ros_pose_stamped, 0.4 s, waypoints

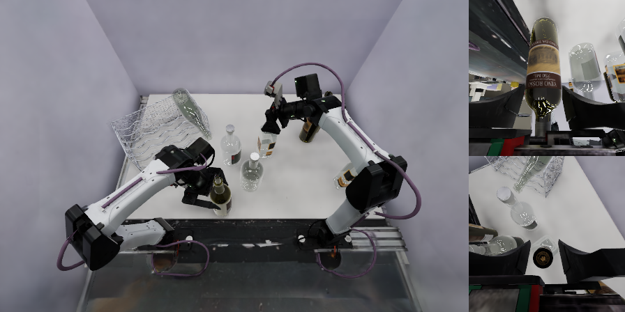R 390 -84 236, 34 75 -57, 91 -41 -1, 64. L 123 92 168, -10 -35 -93, 96 -29 1, 84. Camera -112 44 853, 50 -1 -87, -1 -100 0
right_pose: {position: {x: 0.3904, y: -0.0842, z: 0.2362}, orientation: {x: -0.746, y: -0.479, z: -0.388, w: 0.253}}
right_gripper: {position: 0.0641}
left_pose: {position: {x: 0.1233, y: 0.0922, z: 0.1681}, orientation: {x: 0.790, y: 0.586, z: -0.146, w: 0.112}}
left_gripper: {position: 0.0840}

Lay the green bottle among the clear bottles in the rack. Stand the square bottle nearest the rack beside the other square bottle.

right_pose: {position: {x: 0.3904, y: -0.0837, z: 0.2364}, orientation: {x: -0.745, y: -0.479, z: -0.389, w: 0.253}}
right_gripper: {position: 0.0239}
left_pose: {position: {x: 0.1235, y: 0.0919, z: 0.1679}, orientation: {x: 0.790, y: 0.584, z: -0.149, w: 0.110}}
left_gripper: {position: 0.0437}
